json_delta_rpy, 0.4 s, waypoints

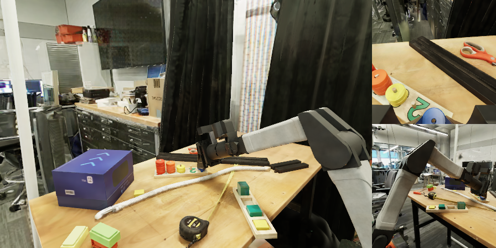R 586 -82 36, 89 -13 -43, -14 -99 1, 32. Camera 67 476 393, 72 -66 -23, -68 -73 -2

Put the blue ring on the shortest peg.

{"arm": {"position": {"x": 1.5, "y": -1.4, "z": -4.0}, "rotation": {"roll": -2.8, "pitch": 1.3, "yaw": 1.7}, "grip": 0.26}}
